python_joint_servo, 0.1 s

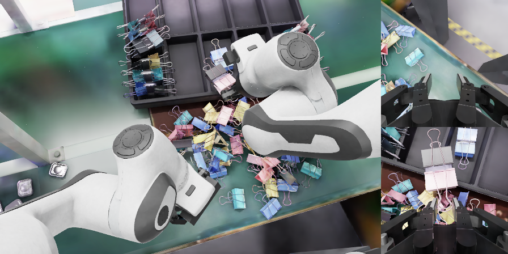R joints 20 4 -2 -143 -2 166 -36, 517 -136 162, 30 9 -95, 19 -98 -3, 23. L joints -99 -22 68 -158 -2 146 66, 270 38 138, -25 -27 -93, -62 79 -6, 40. Camera 158 89 936, 36 -10 -93, -27 -96 0
right.servo_j([0.345, 0.073, -0.027, -2.504, -0.029, 2.897, -0.634])
right.gripper.move(0.023)
left.servo_j([-1.730, -0.383, 1.191, -2.761, -0.039, 2.545, 1.156])
left.gripper.move(0.040)

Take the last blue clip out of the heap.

right.servo_j([0.309, 0.097, -0.052, -2.457, -0.031, 2.842, -0.678])
right.gripper.move(0.000)
left.servo_j([-1.949, -0.269, 1.276, -2.678, -0.149, 2.577, 1.164])
